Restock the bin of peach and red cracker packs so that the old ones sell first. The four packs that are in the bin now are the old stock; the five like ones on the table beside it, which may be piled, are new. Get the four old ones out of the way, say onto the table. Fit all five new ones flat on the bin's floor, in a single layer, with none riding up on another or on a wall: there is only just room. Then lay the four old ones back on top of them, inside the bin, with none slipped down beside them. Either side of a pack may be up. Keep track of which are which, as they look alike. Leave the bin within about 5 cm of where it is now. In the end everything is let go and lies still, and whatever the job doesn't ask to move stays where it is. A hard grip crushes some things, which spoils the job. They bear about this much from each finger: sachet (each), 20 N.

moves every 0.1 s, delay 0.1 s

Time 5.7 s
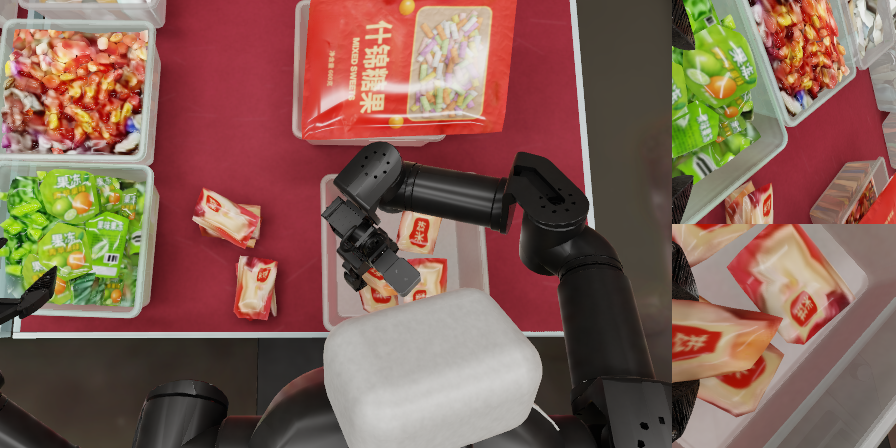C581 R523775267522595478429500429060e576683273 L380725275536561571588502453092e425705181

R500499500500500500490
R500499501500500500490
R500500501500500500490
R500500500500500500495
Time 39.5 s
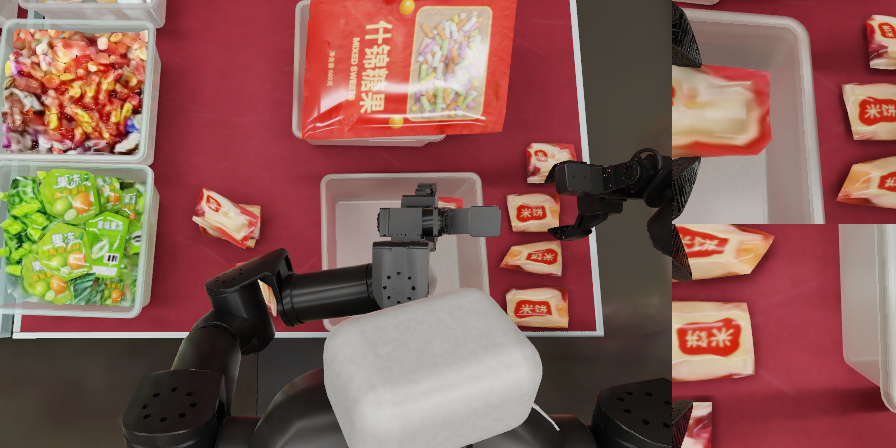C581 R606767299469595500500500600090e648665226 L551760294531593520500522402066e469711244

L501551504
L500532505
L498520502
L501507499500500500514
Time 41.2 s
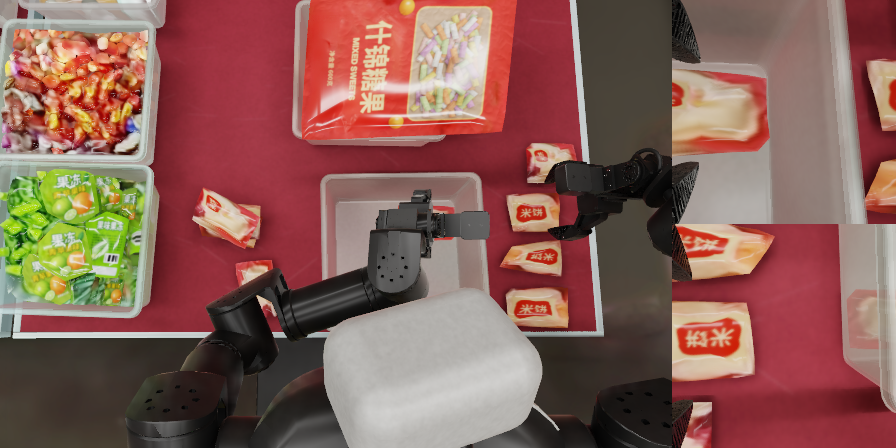C581 R606767299469595500500500600090e648665226 L551772292532593516499517402076e467714239

L457449508500508500500
L449454507499509500500
L440464508498508500506
L436471508498508500506
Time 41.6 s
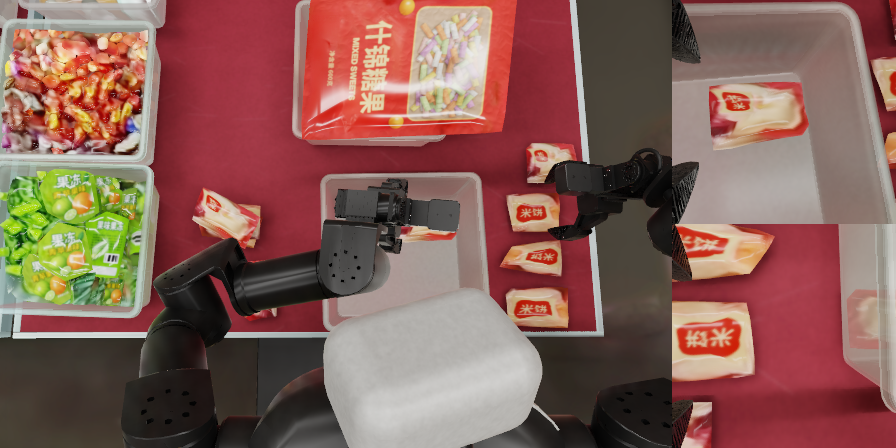C581 R606767299469595500500500600090e648665226 L533754292533594509487514402076e448708247

L431481508498509501507
L430487508498509501500
L428494509498508501505e438470481
L427498509498508501500e442465480
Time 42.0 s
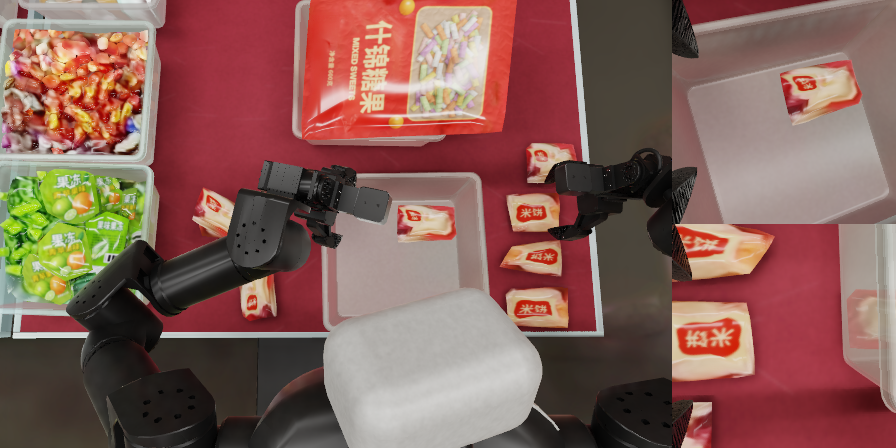C581 R606767299469595500500500600090e648665226 L507747293533594499472509404083e424699242

L425500509498508503500
L425503509498507503500
L426507508498507502500
L426510507498507503500
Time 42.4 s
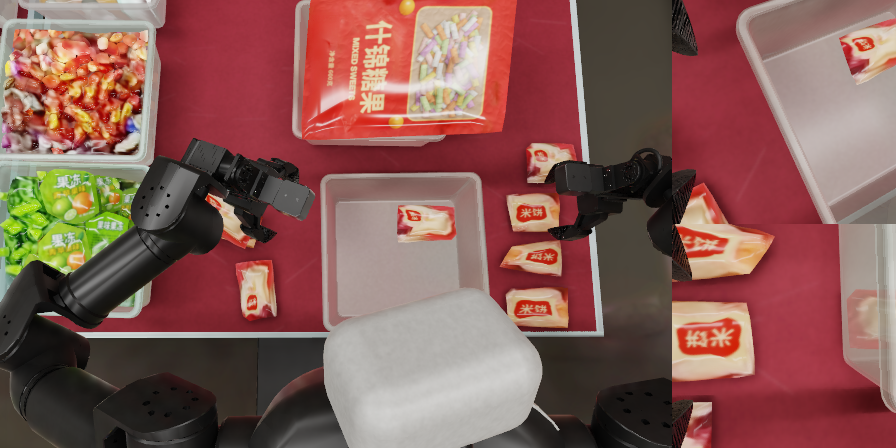C581 R606767299469595500500500600090e648665226 L478747294531595491458505409086e405686233

L432515507498505503506
L439517506498504502506
L456517503498503501505
L470514503
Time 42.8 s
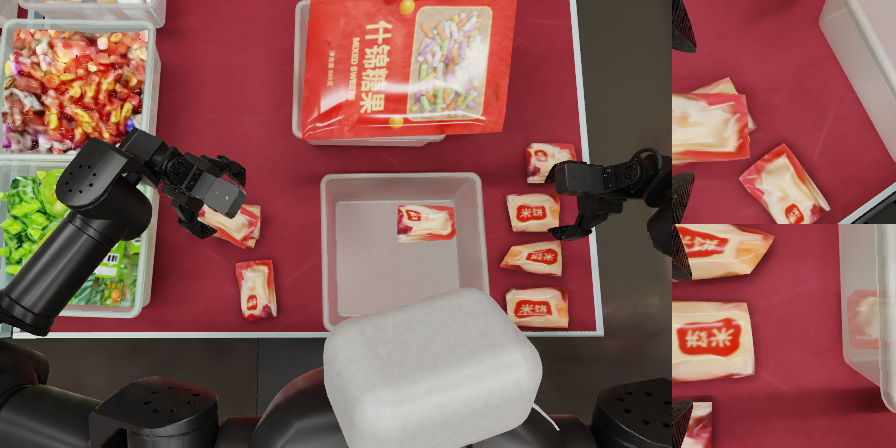C581 R606767299469595500500500600090e648665226 L453753295528595486449502414090e397677228

L487508501
L495504499
L500501499
hold
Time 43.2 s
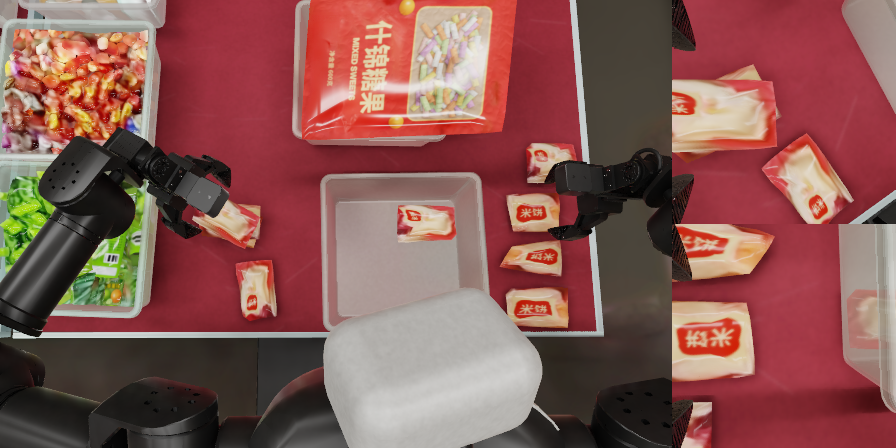C581 R606767299469595500500500600090e648665226 L448755295527595485449501414091e397676227

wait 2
L503512499
L505524498499499500500
L507533496499498500496
L506535497499497500500
L503527497
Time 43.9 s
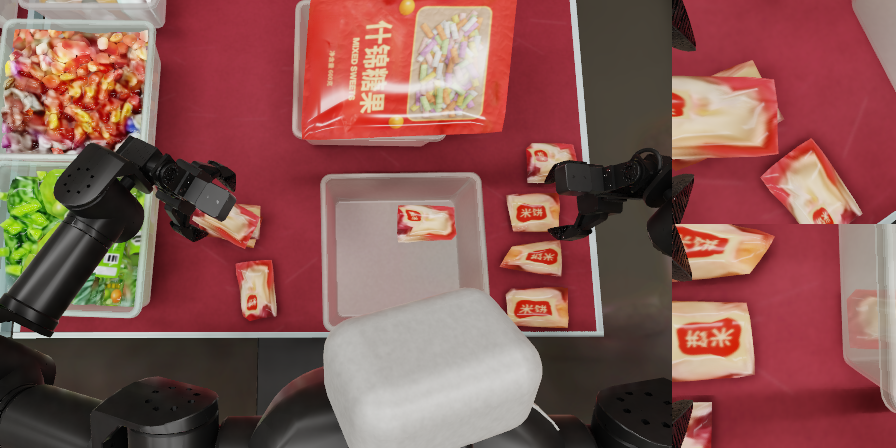C581 R606767299469595500500500600090e648665226 L449765295527595486451501413090e399680228

L502518498
L501508500500500500490
L502502500500500500495
L502499500500500499490
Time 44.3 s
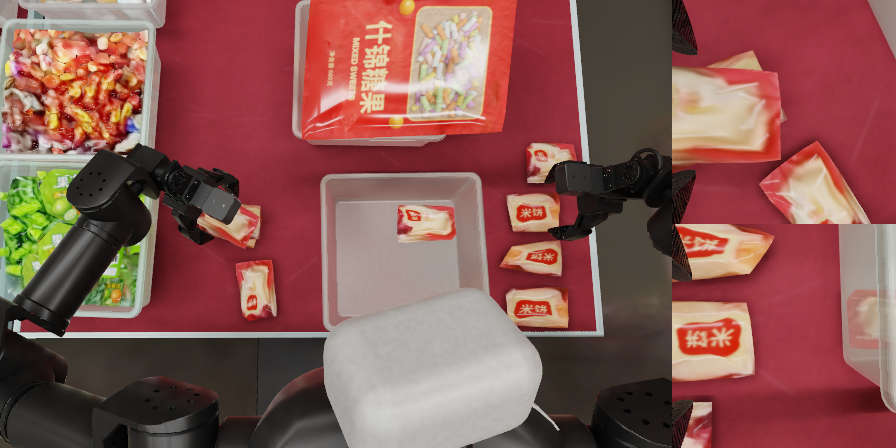C581 R606767299469595500500500600090e648665226 L449771295527595485452500412083e401683228

L502499500500501499490
L501499501500500500490
L500499501500500500490
L501498501501500500490
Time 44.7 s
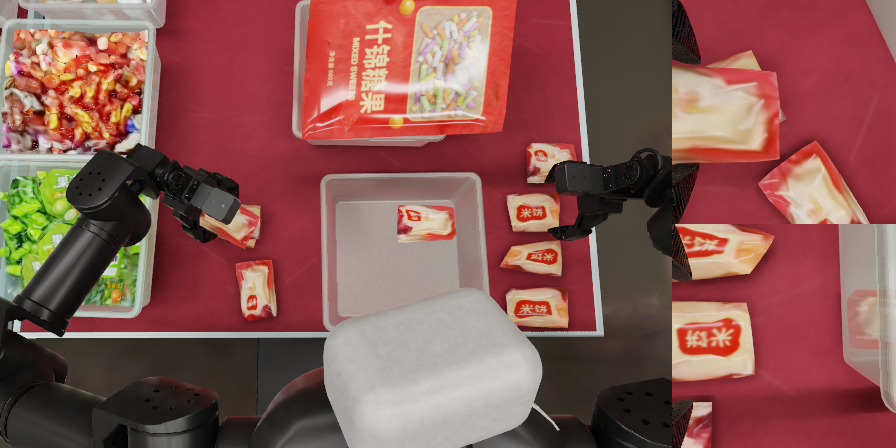C581 R606767299469595500500500600090e648665226 L449771294528595485452500412072e401683228

L501499501501500500490
L500499500500500500490
L499500500500500500490
L499500500500500500490
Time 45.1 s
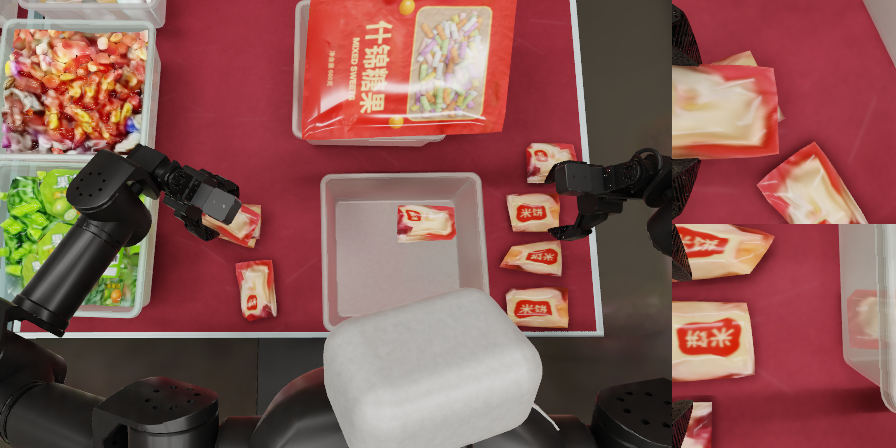C581 R606767299469595500500500600090e648665226 L450771295528595485452501412065e400683228

L500500501500500500490
L500500500500500500495
L500500500500500500495
L500500500500500500495
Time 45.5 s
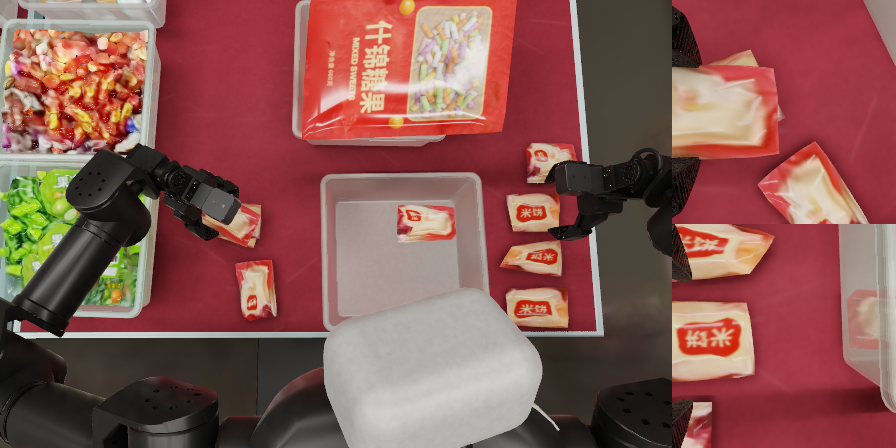C581 R606767299469595500500500600090e648665226 L449770295528595485452501412063e400682228

L503486499500501500505
L506472498500503500500
L525460494503509499500
L543455488504514498500
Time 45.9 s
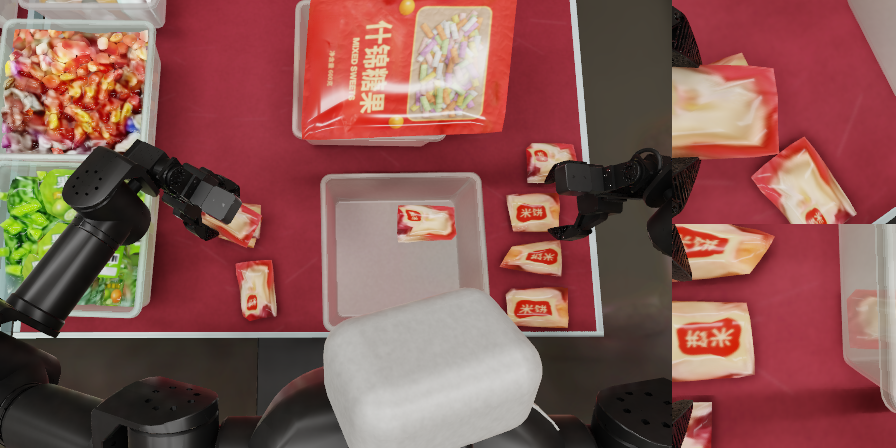C581 R606767299469595500500500600090e648665226 L452763293527595484449501414063e400681228

L559461482504519497500
L566469481504520496500
L573479478503522495500
L573485477504523495500
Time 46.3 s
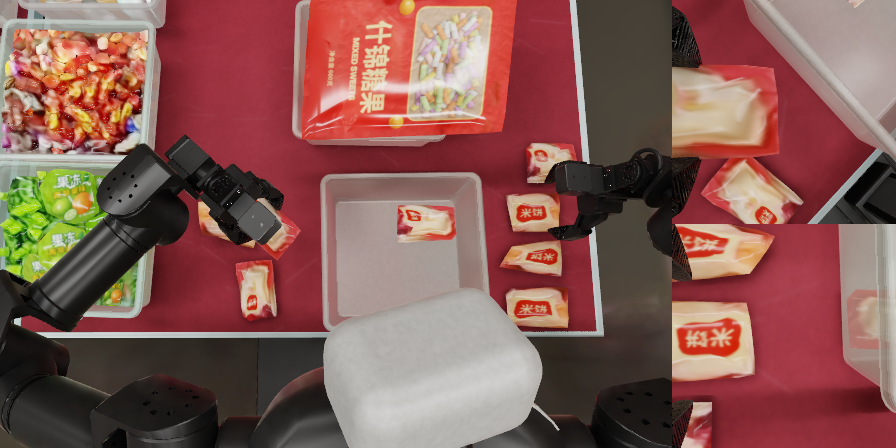C581 R606767299469595500500500600090e648665226 L478749286526595482426507433063e405685234

L574491476503524495500
L574495476503525495500
L574498476502524494500
L573499476501524494500e548511534
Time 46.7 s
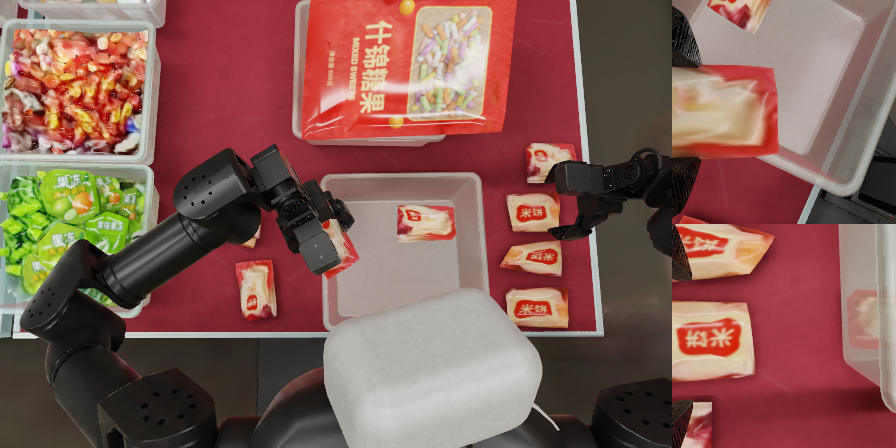C581 R606767299469595500500500600090e648665226 L508746278526594477409516462063e421694245

L573499476501523495500e551505536
L571499477502522496500
L568500477501519496500
L564500479500516497500
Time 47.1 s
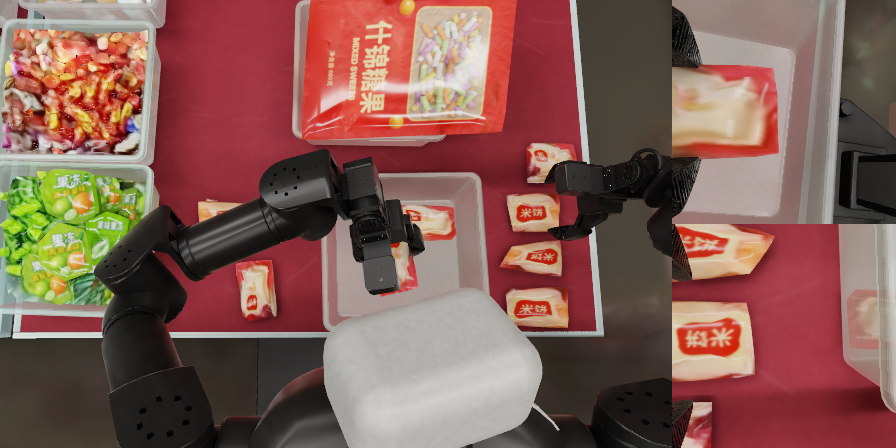C581 R606767299469595500500500600090e648665226 L533746270524593472403522488063e438697256

L547499485500511498500e540489522
L534499489500507499500e526484520
L513501497501503501500
L504501498
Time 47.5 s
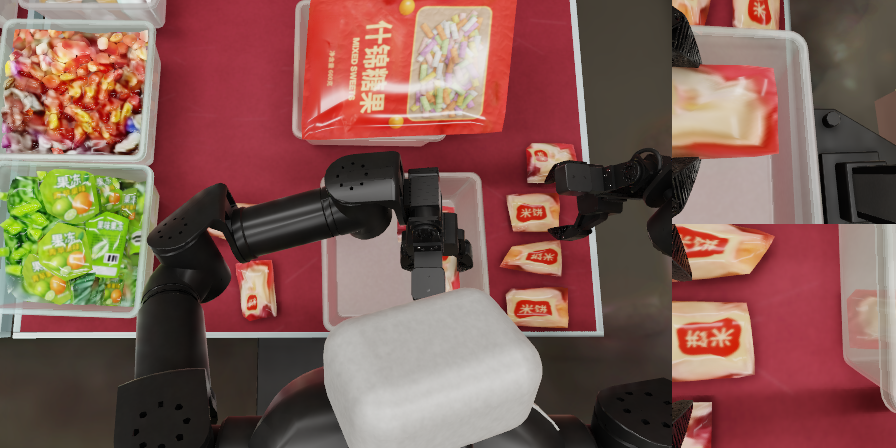C581 R606767299469595500500500600090e648665226 L552746265523592469403525502063e454695264

hold
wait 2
L501514498
L503528496
L505550491
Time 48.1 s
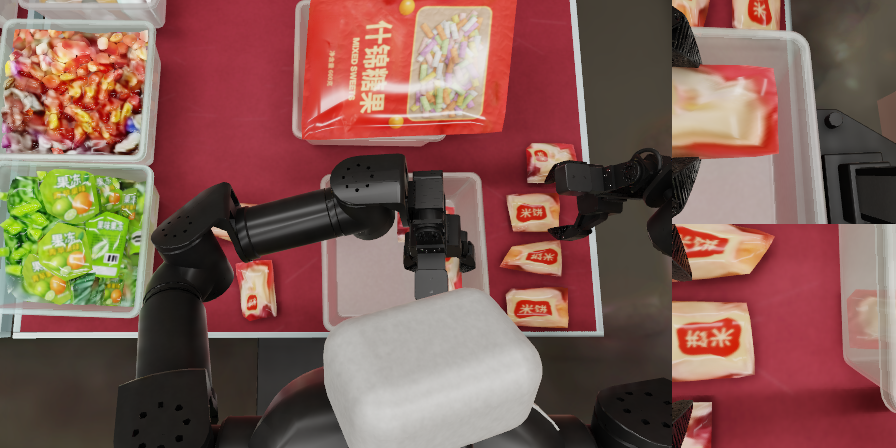C581 R606767299469595500500500600090e648665226 L552749265523592470403525502063e455695264

L508563490499502500500e513511491
L507560491e517509493
L507550495
L507533497
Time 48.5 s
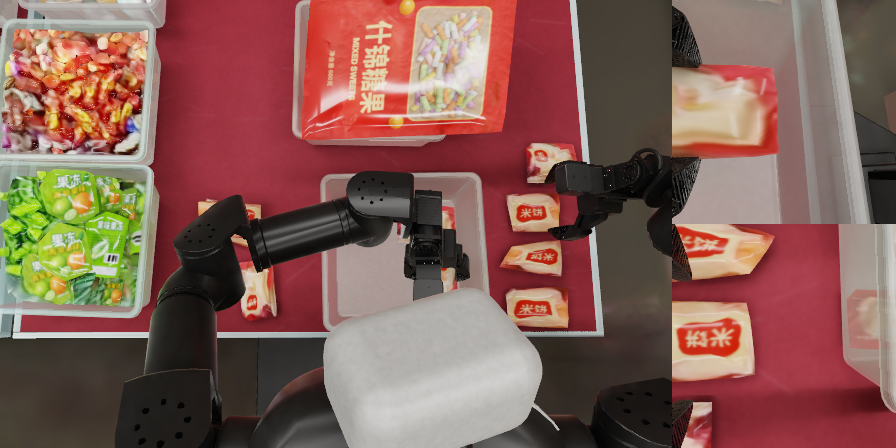C581 R606767299469595500500500600090e648665226 L556772263523592469403525503063e460699261

L504521497
L500508499500500500514
L496502498500500500510
L497500499500500500507
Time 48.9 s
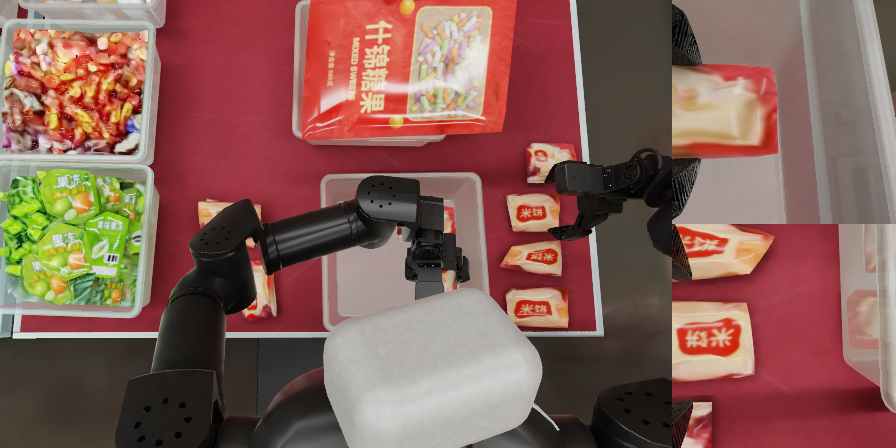C581 R606767299469595500500500600090e648665226 L557779263523592469403525503068e463700260

hold
hold
hold
L496486500500499500500
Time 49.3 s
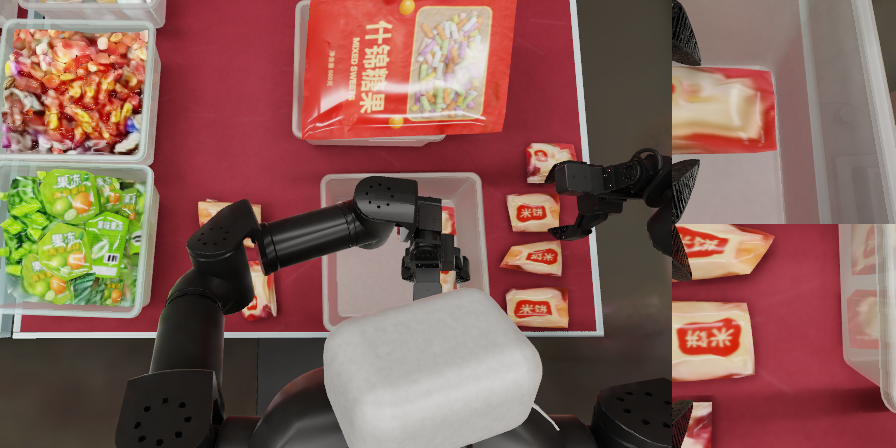C581 R606767299469595500500500600090e648665226 L556779263523592469403525503072e462700260

L491472501500498501500
L479455507500490501500
L468445512500483502500
L455447515500479502500
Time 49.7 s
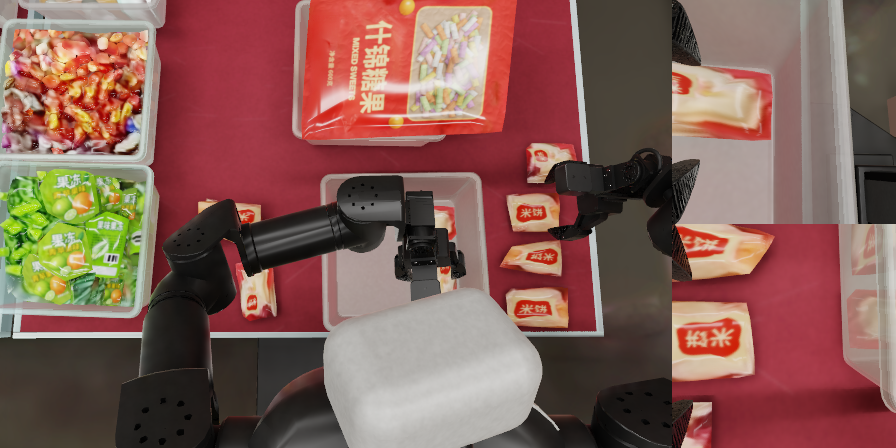C581 R606767299469595500500500600090e648665226 L549766264523593471403522492072e452699259

L450453516500478502500
L441465519499475503507
L437473520499473503507
L431485521499472503508
